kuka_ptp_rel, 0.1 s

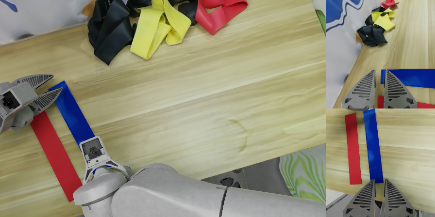R joints 6 -1 -111 -71 167 -27 -55, 219 158 44, 9 16 -98, 21 -97 -14, 29. L joints -13 36 152 -55 -76 -13 -30, 466 262 49, 46 -39 -80, -88 -36 -32, 28. Base. Camera 242 20 763, 15 -3 -99, -20 -98 0

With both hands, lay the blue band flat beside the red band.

R: PTP_REL {A1 1.37, A2 -1.35, A3 0.59, A4 -3.23, A5 1.08, A6 1.34, A7 -1.20}
R: GRIP(29.7)
L: PTP_REL {A1 -2.31, A2 1.22, A3 0.78, A4 -1.94, A5 0.52, A6 0.27, A7 -0.15}
L: GRIP(30.0)
